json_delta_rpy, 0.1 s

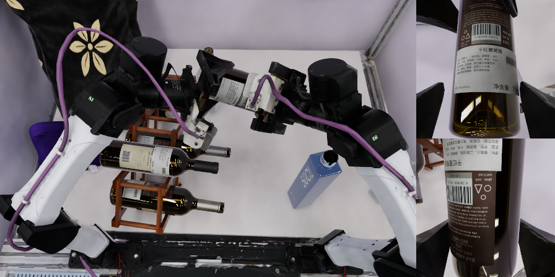R 277 -103 399, 58 68 -46, 78 -28 57, 74. L 282 -13 433, 21 -90 -38, -27 32 -91, 84. Camera -120 -7 981, 45 3 -89, 2 -100 -2

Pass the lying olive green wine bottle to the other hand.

{"right": {"grip": 0.40}, "left": {"position": {"x": 0.2, "y": -2.0, "z": -1.5}, "rotation": {"roll": 0.1, "pitch": 0.1, "yaw": -0.2}}}
